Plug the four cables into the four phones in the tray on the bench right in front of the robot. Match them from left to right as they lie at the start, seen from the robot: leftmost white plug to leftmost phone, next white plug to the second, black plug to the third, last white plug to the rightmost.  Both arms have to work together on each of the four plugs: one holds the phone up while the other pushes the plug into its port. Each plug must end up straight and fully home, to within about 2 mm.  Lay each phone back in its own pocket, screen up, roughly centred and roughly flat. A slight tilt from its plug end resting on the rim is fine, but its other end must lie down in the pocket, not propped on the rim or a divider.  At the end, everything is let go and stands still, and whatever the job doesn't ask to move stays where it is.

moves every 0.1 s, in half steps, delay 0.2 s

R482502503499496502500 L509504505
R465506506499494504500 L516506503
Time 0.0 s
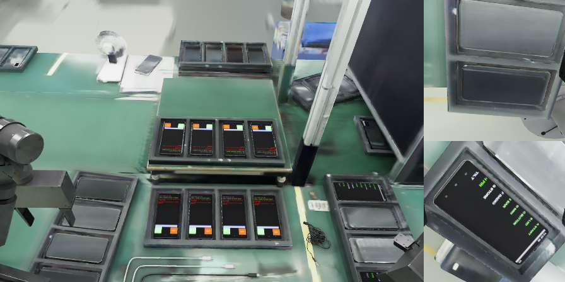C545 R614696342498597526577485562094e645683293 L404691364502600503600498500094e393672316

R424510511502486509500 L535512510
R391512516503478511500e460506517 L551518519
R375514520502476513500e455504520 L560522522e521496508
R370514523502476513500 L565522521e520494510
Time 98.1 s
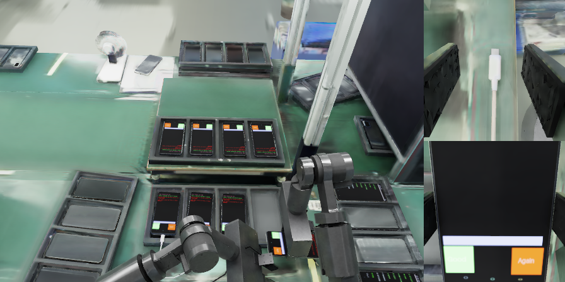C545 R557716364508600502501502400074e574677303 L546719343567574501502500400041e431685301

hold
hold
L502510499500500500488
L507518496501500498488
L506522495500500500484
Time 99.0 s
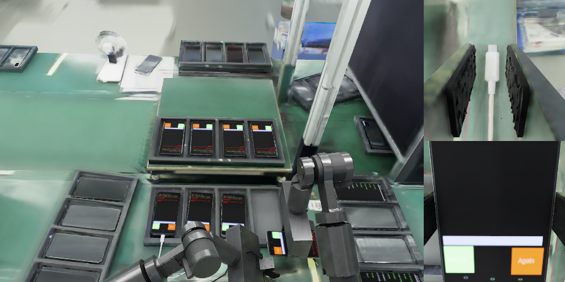C545 R557716364508600502501502400074e575677303 L548724342567574501502500400018e432686299

L500508500
L500504500
hold
hold
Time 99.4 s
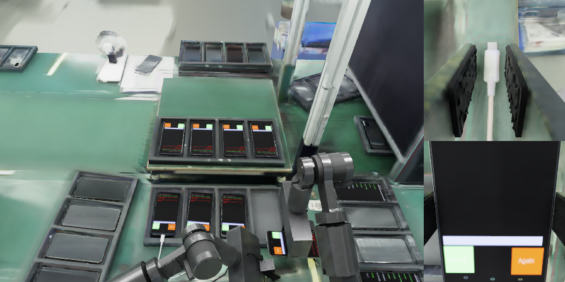C545 R557716364508600502501502400074e575677303 L548725342567574501502500400018e432687299

hold
L501500498500500500491
L501500498500500500491
L498500499500500500488
Re519502508 L500498500500500500490
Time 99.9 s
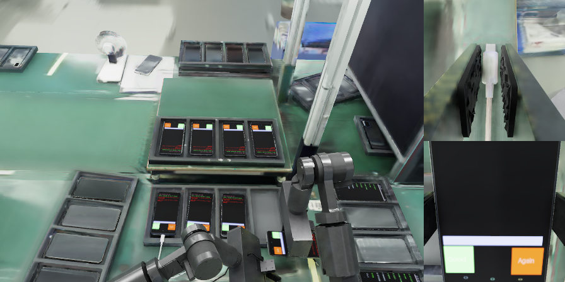C545 R557716364508600502501502400074e575678303 L548725342567574501502500400010e432687298

Re522502511 L500498500500500500492
L500498500500500500492
L486482504501500502492
L473466507503500505492
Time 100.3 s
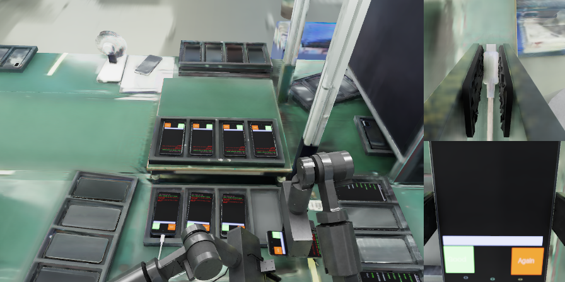C545 R557716365508600502501502400074e577678304 L548725342567574501502500400009e432687299

R498500491 L455458512504500507492
R500500485e524508503 L442456514504502509492
R501502461e527522487 L448454522504502509492
R504504437 L454454530502500509492e492478529
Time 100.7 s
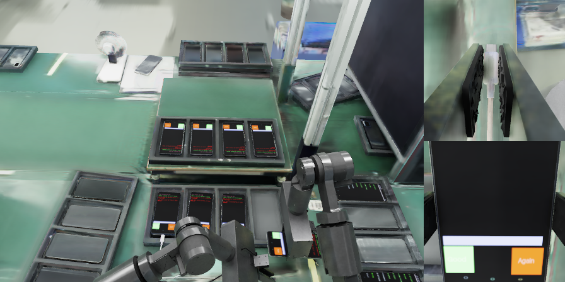C545 R556716363508600502501502400074e578679303 L540718343563577502500502400009e429685303

R500504456 L471456542e499474531
R499504483 L484454549
L490464541
L495474530
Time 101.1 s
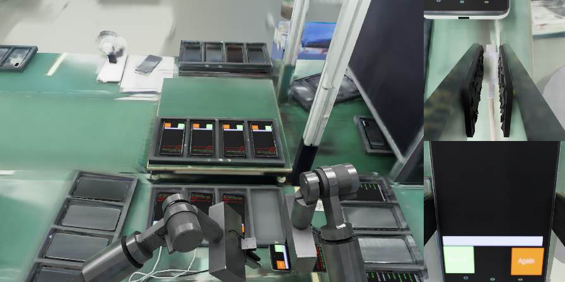C545 R558716355509600502501501400073e580683300 L533710350560580503501503400009e427680308

Re518500509 L506492514
Re520500510 L515506500e498494506
L516510494e496496505
L512512495
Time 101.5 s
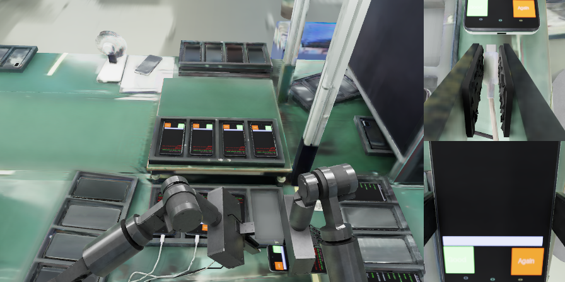C545 R556716354508600502501502400073e581683300 L533706355560580503501503400009e427676313

L507506498
hold
hold
hold
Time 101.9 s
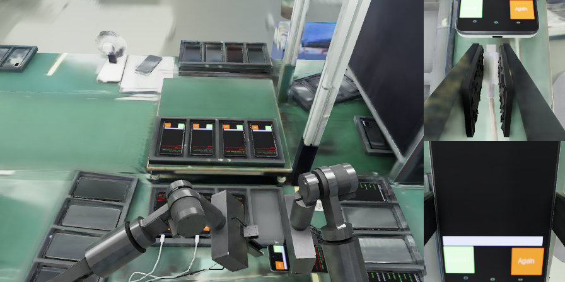C545 R557716354508600502501502400073e582683300 L535708355560580503501503400009e427676313

hold
hold
L502506499
L506512495502500499492
L507514496
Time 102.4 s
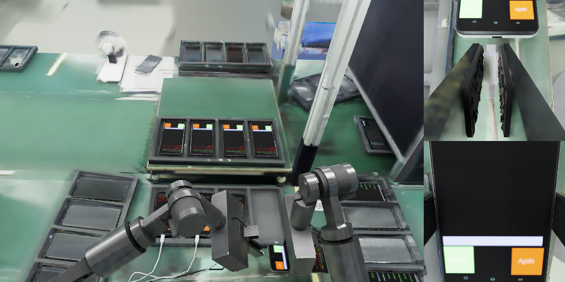C545 R557716354508600502501502400073e582683301 L535708355560580503501503400009e428676313

L506512495
L502506499
hold
hold
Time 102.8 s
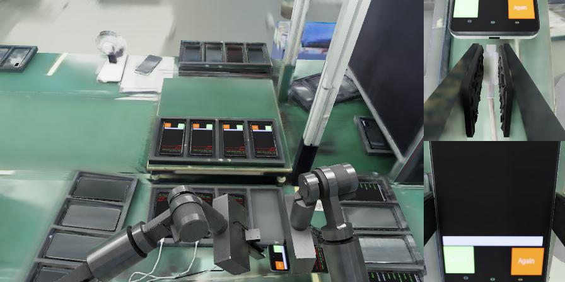C545 R557716354508600502501502400073e582683301 L536710354561579504501504400009e428677312

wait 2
L504504499
L507508496
L509506496
L511504499
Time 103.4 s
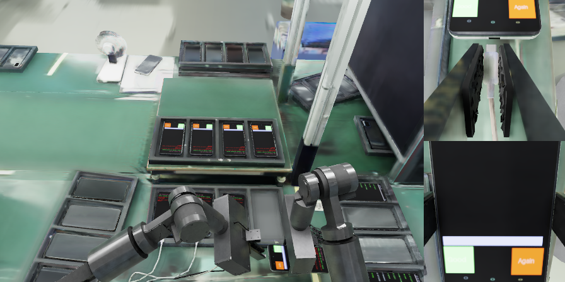C545 R557716354508600502501502400073e582683301 L537711354561579504501504400009e428677311

L515502500
L516502501
L518502501
L519500499
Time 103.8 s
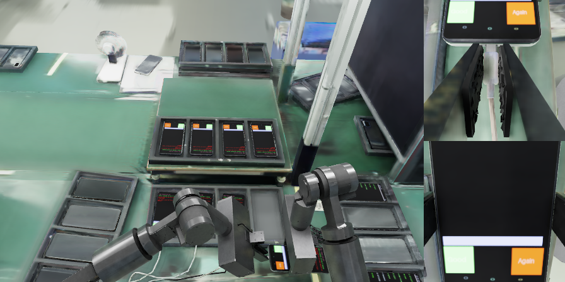C545 R558717354509600501501501400073e583683301 L539712354560580504501504400009e430677311

L513500500
hold
hold
hold
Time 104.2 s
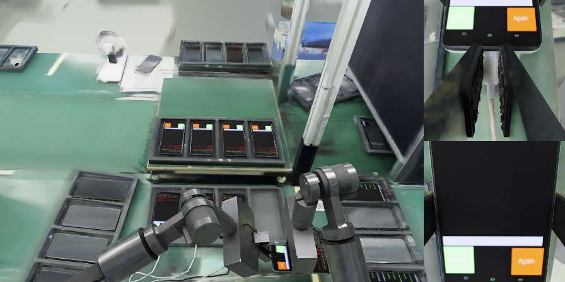C545 R558717354510600501500501400073e583683301 L541712354560580504500504400009e432676311

L498500499
L494498500
L492498500498498499514
L491498502
L492494500500500500507
Re514498508 L492490500
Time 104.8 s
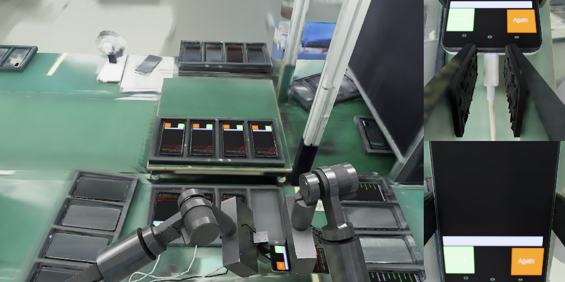C545 R558717354509600501501501400073e583683301 L541712354561579504501504400023e431677311

Re516498509 L484466499
L475444499
R494498521498472501490 L435456496
R488496542495444503490 L399480489
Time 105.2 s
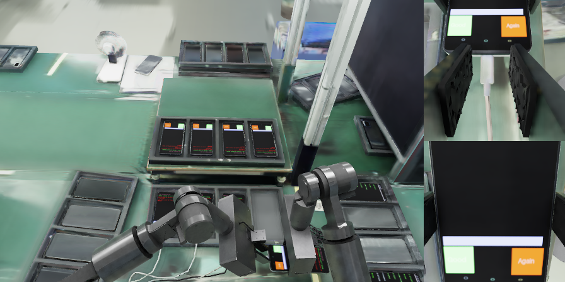C545 R557716354508600502501502400073e585682303 L538705353561579503501504400023e427677312

R487494550497438503490 L379492486
R487494552497438503490 L372494483
R487496550495438503490 L369494485
R487494550495438503490 L372496483
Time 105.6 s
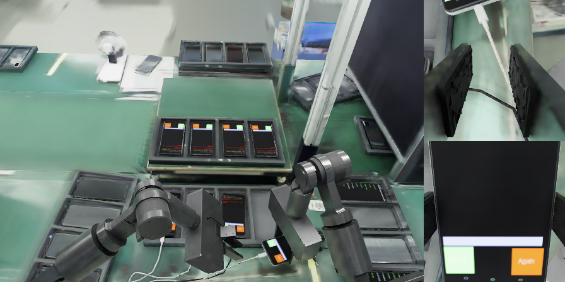C545 R554716364505600502545499411074e587676310 L514701350561579504501504400023e410679311

R487492552494438505490 L370496483
R487494550494438505490 L370496483
R490496549495438503490 L401496488
R487492552497438503490 L432498491
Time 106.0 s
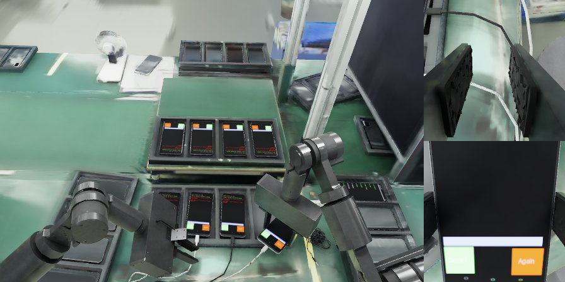C545 R550715375502600500583498444074e590668319 L486699347561579504501504400023e388679307

R487492552497438503490 L466500494
R488494549495440503490e481446530 L487502500e433442524
R494510536495460503490e480466517 L495500503
R496526522498478501490
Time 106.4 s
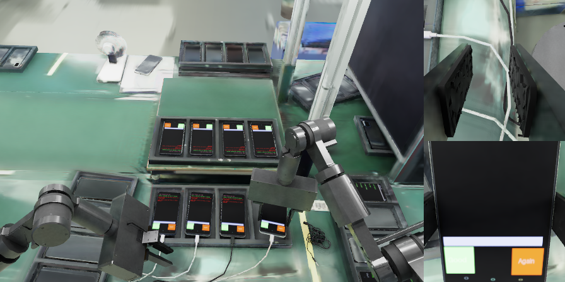C545 R548714384501600498599499484074e590659325 L478699345561579503501504400023e371673307

R499528510499490502490
R503528505
R503520503
R503512503
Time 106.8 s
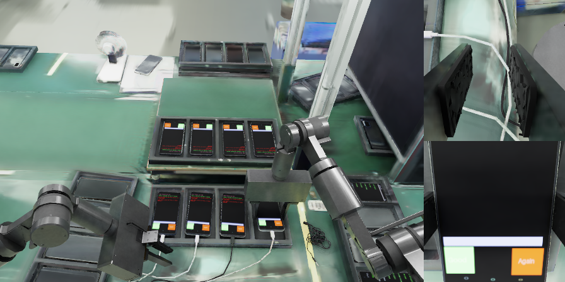C545 R546719389499600497600501501074e587656327 L477699346561579504501504400023e368670308

R503506503
Re492500498
Re494500498
hold
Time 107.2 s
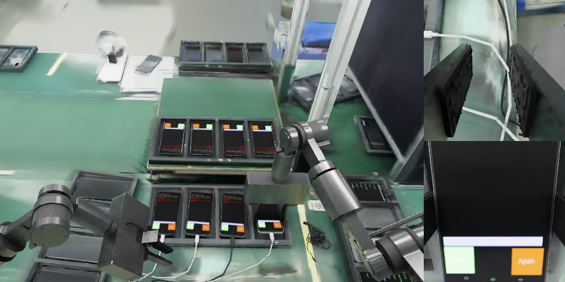C545 R547721389500600497600500500074e587656327 L477699346561579504501504400023e368670308

hold
hold
hold
hold
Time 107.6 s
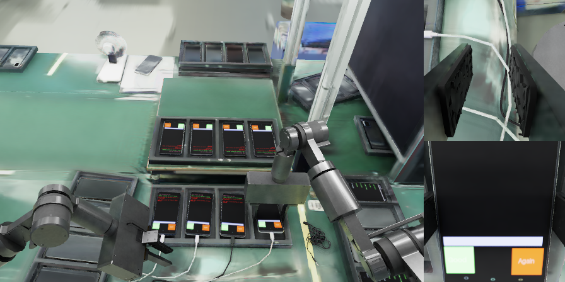C545 R547721389499600497600501500074e586656326 L477699346561579504501504400023e368670308

hold
R500500500500500500509
R500498500
R500496500500500500516
